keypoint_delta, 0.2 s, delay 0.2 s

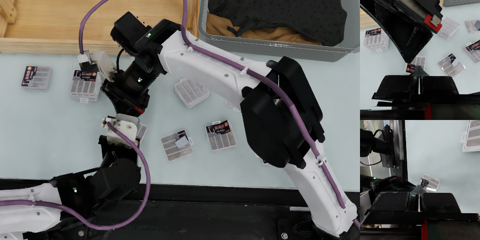R -138 631 241, -64 65 -40, 4 55 83, 0. L -118 661 212, 19 39 90, 97 5 -23, 0. Camera 708, -1 93 36, 100 1 0

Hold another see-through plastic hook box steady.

R496520497503502498503502498 L498504497500503500500502500
